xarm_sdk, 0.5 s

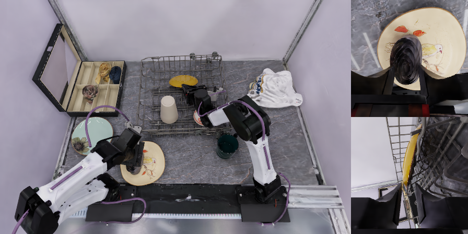R 495 -4 78, 94 23 -25, -24 -8 -97, 28. L 137 223 57, 41 -8 -91, -18 -98 0, 47. Camera -171 9 950, 50 4 -87, 1 -100 -4
right.set_servo_cartesian([495.1, -3.5, 78.4, -104.6, -1.3, -76.0])
right.set_gripper_position(275)
left.set_servo_cartesian([136.8, 222.7, 56.6, 179.9, -24.6, -10.4])
left.set_gripper_position(469)

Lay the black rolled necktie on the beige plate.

right.set_servo_cartesian([429.5, -36.5, 193.5, -98.3, -17.3, -67.5])
right.set_gripper_position(283)
left.set_servo_cartesian([136.7, 222.8, 56.4, 179.9, -24.5, -10.4])
left.set_gripper_position(3)
